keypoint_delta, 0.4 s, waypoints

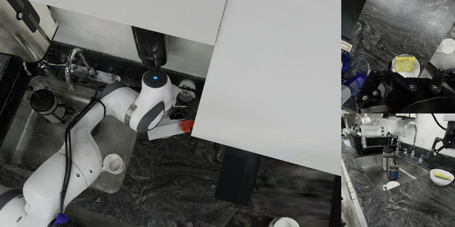R -25 1153 291, 6 98 -18, -98 2 -21, 88. Camera 1283, 0 96 29, 100 0 0

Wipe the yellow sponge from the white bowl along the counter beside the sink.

R504575504497502506500499496
